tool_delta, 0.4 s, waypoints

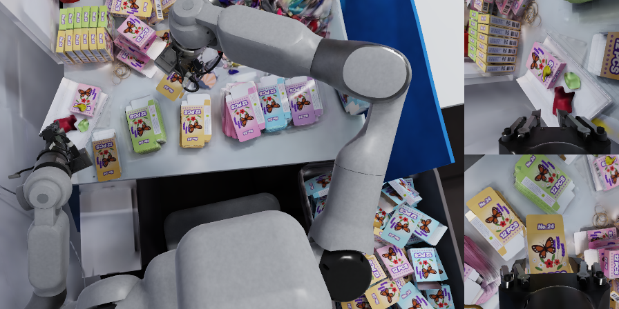R -133 997 401, -19 98 5, -79 -19 59, 68. L -476 1071 273, -26 71 65, 26 71 -66, 24. Camera 1145, 0 98 18, 100 0 0

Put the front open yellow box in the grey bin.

R501350433516493540497 L500500500500500500499
